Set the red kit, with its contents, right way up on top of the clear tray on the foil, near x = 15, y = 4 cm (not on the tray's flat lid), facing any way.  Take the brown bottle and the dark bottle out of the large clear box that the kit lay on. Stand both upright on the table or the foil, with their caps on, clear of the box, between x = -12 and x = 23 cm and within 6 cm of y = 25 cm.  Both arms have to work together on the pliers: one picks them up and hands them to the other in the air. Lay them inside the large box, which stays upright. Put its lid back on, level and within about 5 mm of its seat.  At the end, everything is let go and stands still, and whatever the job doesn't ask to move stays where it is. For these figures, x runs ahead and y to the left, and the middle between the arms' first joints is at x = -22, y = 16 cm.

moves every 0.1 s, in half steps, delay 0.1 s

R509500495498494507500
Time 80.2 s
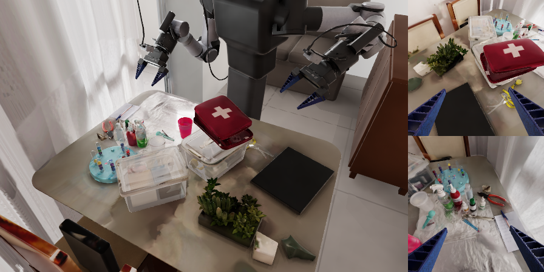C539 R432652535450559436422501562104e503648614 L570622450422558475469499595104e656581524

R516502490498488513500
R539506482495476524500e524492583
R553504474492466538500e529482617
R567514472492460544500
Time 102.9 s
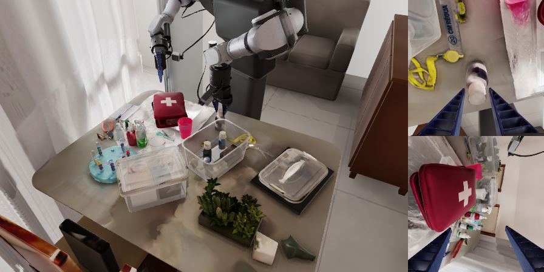C539 R450657559517538409507407463089e474591666 L519681512500600501430500572041e552573468

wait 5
L497488497
L497478494
L492452489
L490432484
L481428460
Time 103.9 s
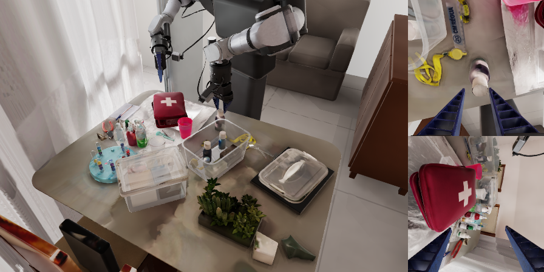C539 R450657559517538409507407463089e474591666 L520674511501600501430500572041e555570467

L477434439
L468464412
L464492399
L470506393
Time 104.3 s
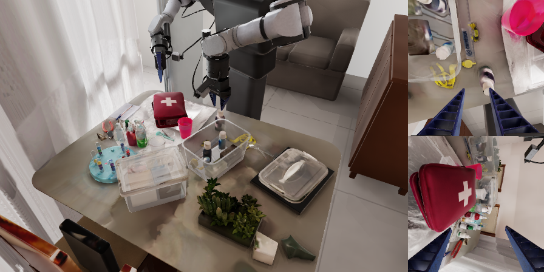C539 R450657559517538409507407463089e474591666 L515664497500600501432500573041e562564465

L470510393
L470510393
L471508392
L474506406
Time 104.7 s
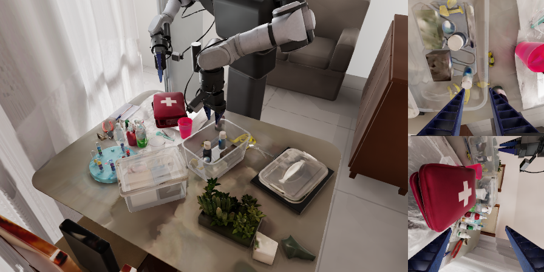C539 R450657559517538409507407463089e474591666 L509666474500600500431500573041e564567463

L475504419
L481504446
L488502464
L493500487
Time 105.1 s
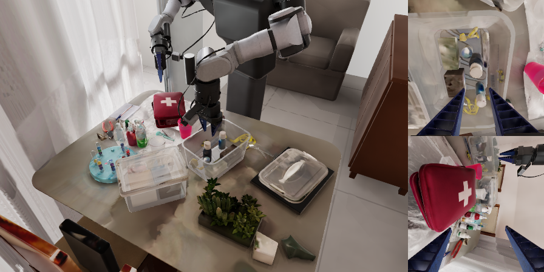C539 R450657559517538409507407463089e474591666 L505667460500600500431500572041e562571464

L497498497
hold
hold
hold
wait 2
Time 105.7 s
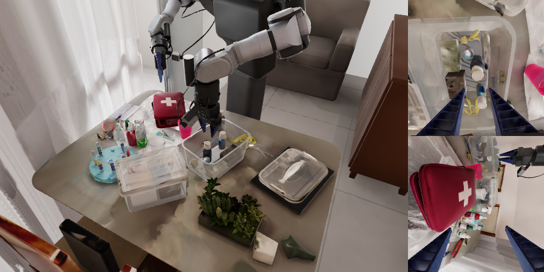C539 R450657559517538409507407463089e474591666 L505667459500600500430500572041e562572464

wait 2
L499514499
L497528500
L497552500
L499570499
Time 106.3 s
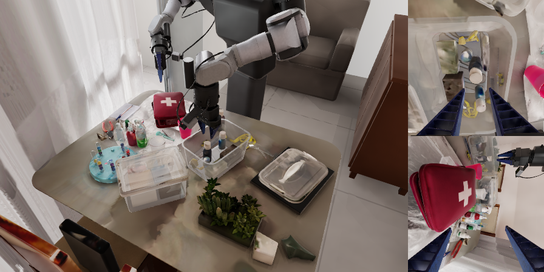C539 R450657559517538409507407463089e474591666 L504671459499600501430499572041e561574464

L503562497
L503542497
L500520497500500500460
L501508499500500500460
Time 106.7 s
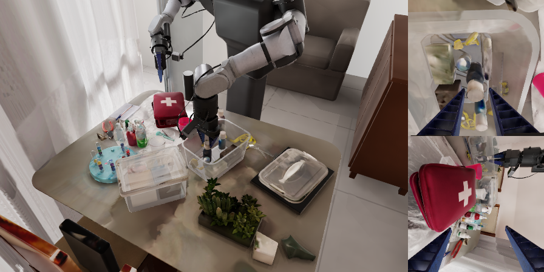C539 R450657559517538409507407463089e474591666 L504681459500600501430499572034e559579464

L500502497500500500474
L501502499500500500475
L501500499499500499475
L501500499499500499475
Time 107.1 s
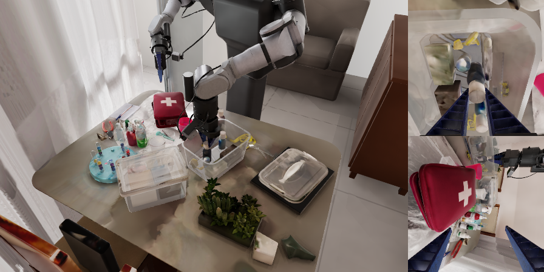C539 R450657559517538409507407463089e474591666 L504682459500600501430499571026e558580464

L501502499
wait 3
L500488500
L500476500
L497444500
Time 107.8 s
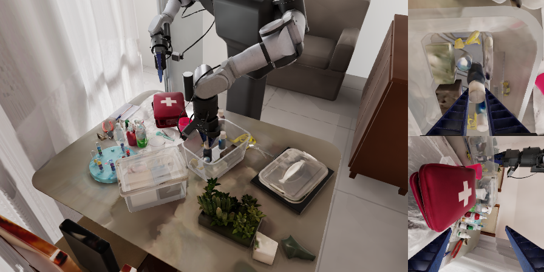C539 R450657559517538409507407463089e474591666 L504681459501600501430500572026e559579464

L494420500
L490396501
L491384503
R490502493501508496500 L490382510
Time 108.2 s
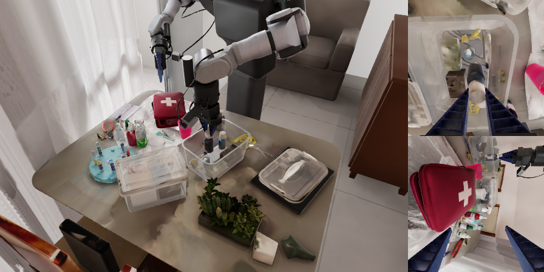C539 R450657559517538409507407463089e474591666 L505664459502600501430501571026e562570464

R479506487503514492500 L491388520
R460512470509526483488 L496426559
R441518456516538476488 L498462593
R436516451517542475483 L503488616
